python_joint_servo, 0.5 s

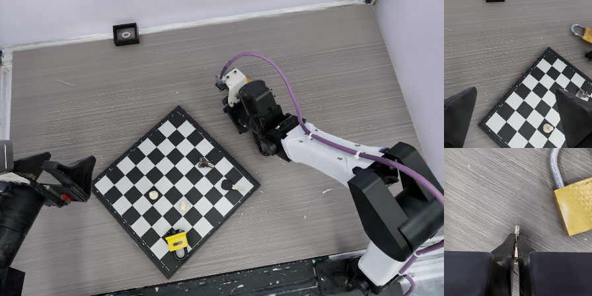R joints 26 116 66 8 -3 -3, 442 -78 19, 64 38 -67, 51 -86 1, 5. L joints 2 52 44 -12 20 -4, 317 257 246, 90 -30 -32, -26 -95 17, 87. Camera 152 0 755, 26 -4 -96, -16 -99 0
right.servo_j([0.452, 2.021, 1.146, 0.146, -0.053, -0.060])
right.gripper.move(0.005)
left.servo_j([0.028, 0.903, 0.774, -0.215, 0.343, -0.064])
left.gripper.move(0.087)

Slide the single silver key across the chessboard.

right.servo_j([0.531, 2.017, 1.203, 0.054, 0.161, 0.151])
right.gripper.move(0.000)
